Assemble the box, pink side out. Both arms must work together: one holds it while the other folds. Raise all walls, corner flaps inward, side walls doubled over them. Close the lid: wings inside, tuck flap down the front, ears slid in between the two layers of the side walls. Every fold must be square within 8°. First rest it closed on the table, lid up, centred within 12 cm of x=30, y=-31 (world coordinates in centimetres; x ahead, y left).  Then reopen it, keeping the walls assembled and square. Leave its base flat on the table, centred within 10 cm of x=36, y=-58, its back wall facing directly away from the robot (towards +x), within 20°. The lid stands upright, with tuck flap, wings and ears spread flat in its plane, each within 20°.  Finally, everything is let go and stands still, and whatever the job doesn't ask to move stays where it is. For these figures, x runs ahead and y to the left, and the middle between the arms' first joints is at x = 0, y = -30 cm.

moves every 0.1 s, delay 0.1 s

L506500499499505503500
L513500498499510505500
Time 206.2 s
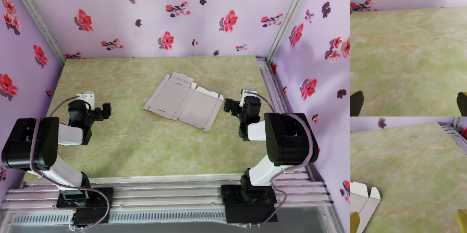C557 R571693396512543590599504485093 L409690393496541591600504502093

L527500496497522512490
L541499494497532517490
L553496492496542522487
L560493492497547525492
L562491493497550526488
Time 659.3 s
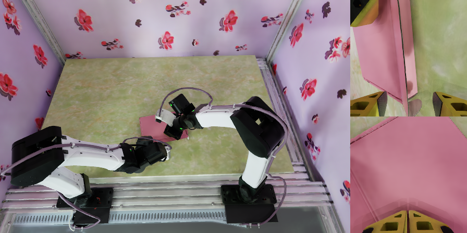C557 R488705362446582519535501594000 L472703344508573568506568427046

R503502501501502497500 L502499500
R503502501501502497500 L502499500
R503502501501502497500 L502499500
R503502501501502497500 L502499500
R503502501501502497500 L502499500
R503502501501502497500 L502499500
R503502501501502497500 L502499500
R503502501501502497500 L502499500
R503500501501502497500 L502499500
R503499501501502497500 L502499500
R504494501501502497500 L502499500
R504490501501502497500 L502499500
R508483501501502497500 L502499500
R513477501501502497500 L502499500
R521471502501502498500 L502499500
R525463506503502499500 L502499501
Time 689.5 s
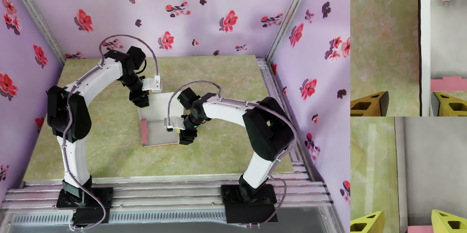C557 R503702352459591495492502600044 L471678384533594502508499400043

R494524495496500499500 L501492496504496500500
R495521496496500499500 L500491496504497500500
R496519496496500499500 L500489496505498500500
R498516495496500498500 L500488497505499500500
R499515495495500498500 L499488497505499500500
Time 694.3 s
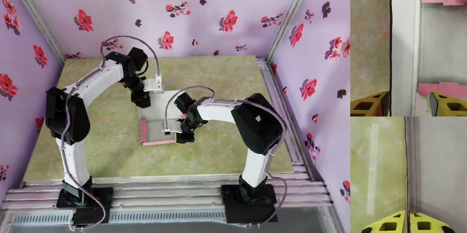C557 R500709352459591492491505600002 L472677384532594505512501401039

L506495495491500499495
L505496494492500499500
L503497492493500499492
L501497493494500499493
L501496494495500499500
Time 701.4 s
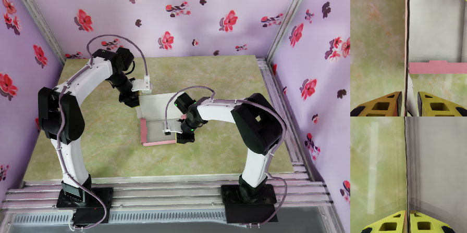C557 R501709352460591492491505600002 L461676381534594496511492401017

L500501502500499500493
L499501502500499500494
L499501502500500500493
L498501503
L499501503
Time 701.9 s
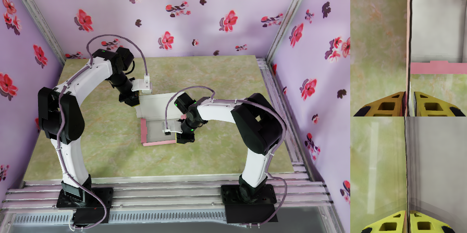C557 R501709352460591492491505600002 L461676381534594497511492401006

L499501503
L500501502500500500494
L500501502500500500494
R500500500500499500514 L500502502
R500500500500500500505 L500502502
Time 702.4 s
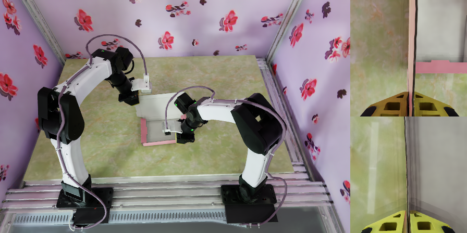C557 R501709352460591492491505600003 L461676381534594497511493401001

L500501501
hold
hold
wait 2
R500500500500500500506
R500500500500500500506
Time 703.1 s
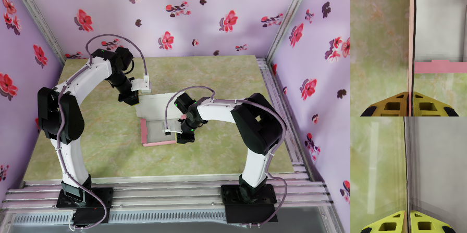C557 R501709352460591492491505600003 L461676381534594497511493401001

R500500500500500500505
hold
hold
L500502500
R500500500500500500506 L500502500
R500500500500500500506 L500502500
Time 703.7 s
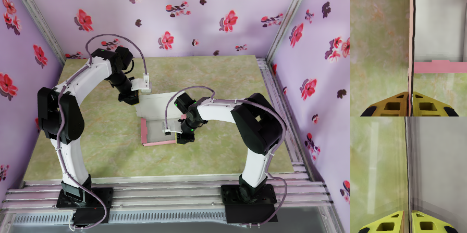C557 R501709352460591492491505600006 L461676382534594497511493401001

L500502500
L500502500
hold
hold
R500500500500500500510
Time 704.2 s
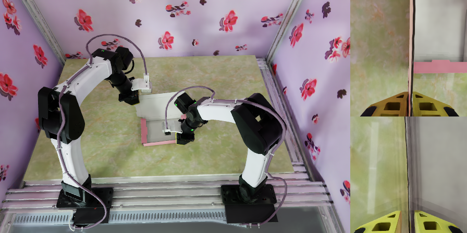C557 R501709352460591492491505600010 L461676382534594497511493401001

R500500500500500500510
R500500500500500500506
hold
hold
hold
R500500499500500500511
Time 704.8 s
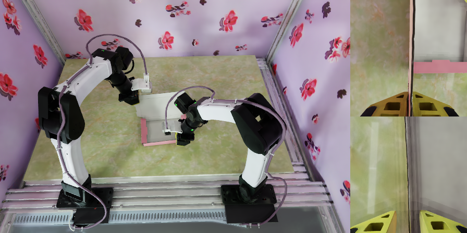C557 R501709352460591492491505600020 L461676382534594497511493401001

R500500500500500500511
R500500500500500500506
hold
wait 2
R500500500500500500505
R500500500500500500505
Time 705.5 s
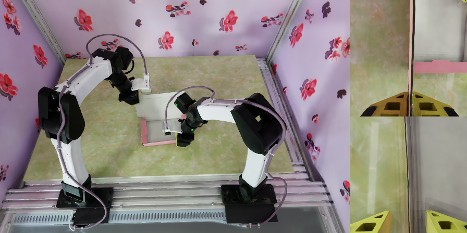C557 R501709352460591492491505600032 L461676382534594497511493401001

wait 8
R501498500
R502496500
R504492501501499500505
R505487502501499501505
R507483502501499501506
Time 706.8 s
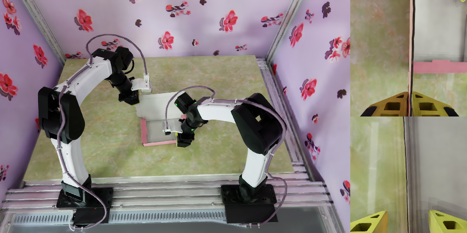C557 R501709352460591492492505600038 L461676382534594497511493401001

R507478502
R506472502504498502505
R505467501505497502500
R505462499506497502500
R505461498506497502500
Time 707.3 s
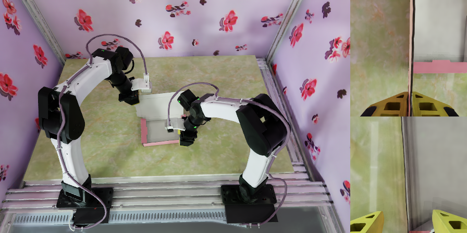C557 R503703353460592493493505600045 L461676382534594497511493401001

R507460497507497501500
R508460496507498500500
R508459497507498499500 L500501499499500500514
R509459497508498498500 L500500500500500500506
R508458499508498498506 L500500500500500500505
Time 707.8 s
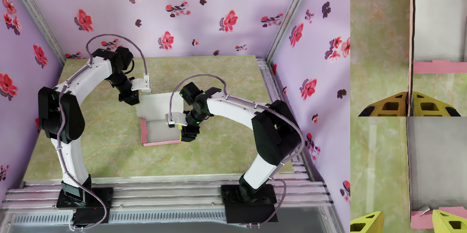C557 R504692353458591496493501600045 L461676382534594497511493401006

R509458500509498497506 L500498500
R508455504509499497500 L500497499500500500510
R508454507509499496500 L500497499500500500509
R508453508510499496500 L500497500500500500521
R509453508510498496500 L500497500501500500517
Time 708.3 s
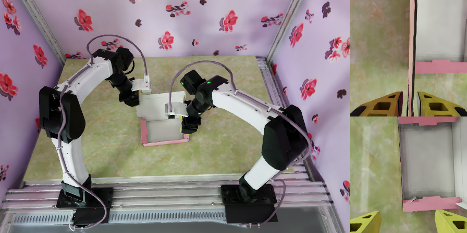C557 R504675356458591504494493600051 L461677382534594496511492401023

R510458505508498495500 L500498500501500500523
R510462504507498495500 L500497500501500500515
R510475501505498495500 L500498500501500500513
R510487500504499494500 L500498500501500500506
R509496498502499494500 L500498500
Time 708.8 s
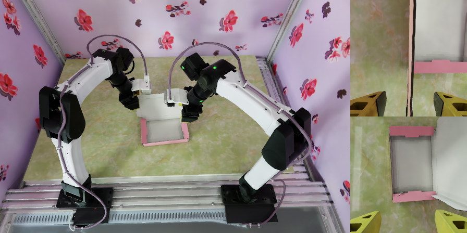C557 R504662359459590510493486599051 L461677382534594496511492401050

R507498499503498495500 L500498500
R506498501503498496500 L500498500
R505498502503498497500 L500498500
R504498502503499497500 L500498500
R503497502504498497500 L500498500
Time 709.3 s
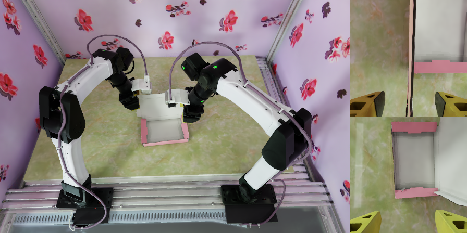C557 R506662358461592509492487599051 L461677382534594496511492401050

R503497502503499498500 L500498500
R503498501
R502499500 L500498500
hold
hold
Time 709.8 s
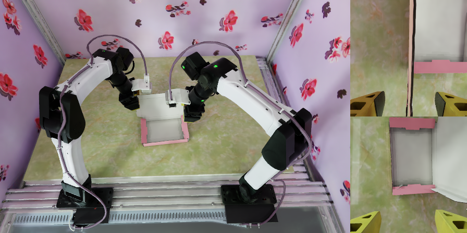C557 R507662359463592511491485598051 L461677382534594496511492401050

hold
hold
hold
hold
hold
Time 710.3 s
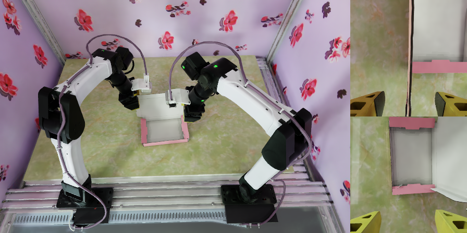C557 R507662359463592511491485598051 L461676382534594497511492401051

R499498502 L500501501500500499500
R498497505 L500501501500500497500
R495496512500500500505 L501501501500500494500
R493495519500499500505 L502500501501499491500
R491498524 L502500501501499487500
R493503526 L504499503502500485500
R493505525497500499500 L506498504503500484500
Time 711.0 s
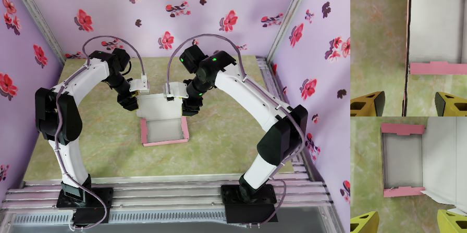C557 R504658364462591514491482598055 L460676381540592497513491401051

R492504524497500499500 L507498505503501483500
R492506523496499499500 L508498504503501483500
R491507522496499499500 L508497505504501483500
R491510521495499499500 L508497505504501483500
R491511520495499499500 L508496505504501482500
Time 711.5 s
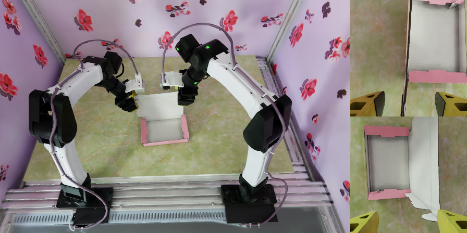C557 R501657374462592514491481598055 L460677381554584499513490401051

R490511521495499500500 L507495505504501482505
R490512521495499500500 L507495505504501483505
R490512520494499500500 L507495504504501485500
R490512519494499500500 L507495504504501487500
R492512513494499500500 L506495504503501491500
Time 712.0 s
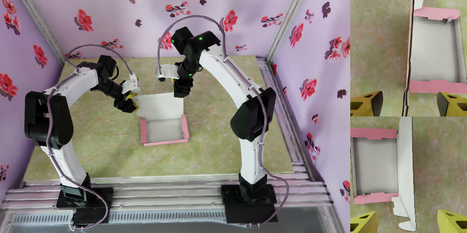C557 R497657384463592515491481598055 L460677381566575501513490401055

R494513508494499500500 L504496504503501493500
R496513503494499500500 L503497503502501495500
R497512501494499501500 L503498502502501495500
R497513500494500501500 L502498502501501496500
R496512501494500501500 L502499501501501497500
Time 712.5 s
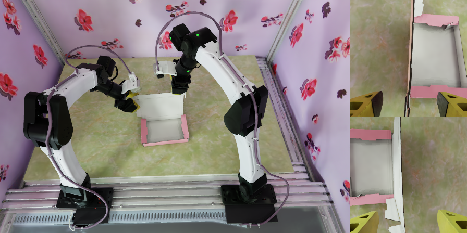C557 R496657387464592514491482598055 L461676382570572502512491401055

R496512501494499501500 L501499501
R496512501495499501500
R497512500495500501500
R498507499497500501500
R499505498
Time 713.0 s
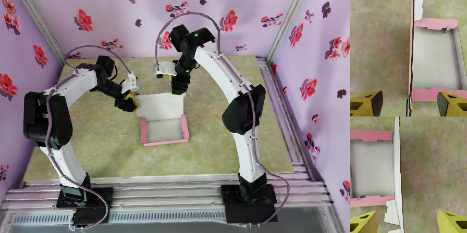C557 R496659387463592511491485598055 L461675382571570502511492401055

R500505498
R500505499
hold
hold
hold
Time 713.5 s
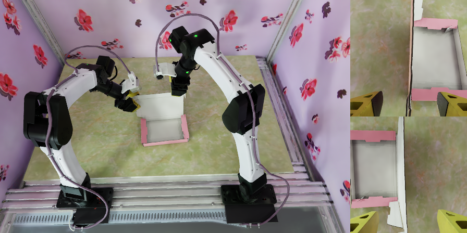C557 R496660386463592509490487599055 L461675382571570502511492401055

hold
R500499502
R499498502
R499498502
R499498502
R499498502
R499498502
R500500502
R500502501500500500500
R500506501498500500500 L500501500500500500487
R500511500496500499500 L500500501500500500487
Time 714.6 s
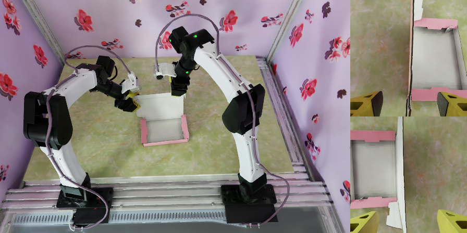C557 R495660387463592509491487599055 L461675382571570502511492401052

R500515499494500499500 L500500501500500500481
R500519498493500499500 L500499502500500500488
R500519497492500499500 L500499502500501500482
R501519497492500499500 L500499503500501500488
R500520497492500499500 L500499503500501500483
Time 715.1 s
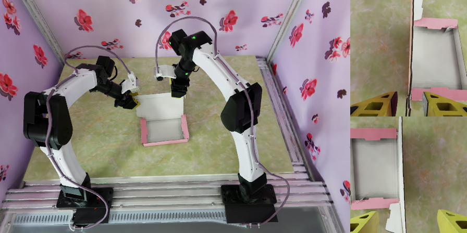C557 R495665387463593505491491599055 L461675382571570502511492401023

R501520496492500499500 L500498504500501500489
R501520495492500499500 L500498504500501500491
R500520495492500500500 L501498504
R500521496493500500500 L501498504499500500494
R499521497494500500500 L501498504
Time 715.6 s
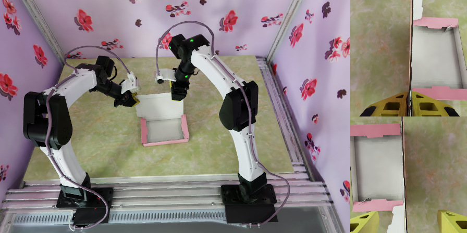C557 R496671387464593498492498600055 L461675382571570502511493401002

R499520498494500500496 L501498504
R499519498495500500500 L501498504
R499516498495500500500 L501499503
R500513497496500500500
R500509498497500500494
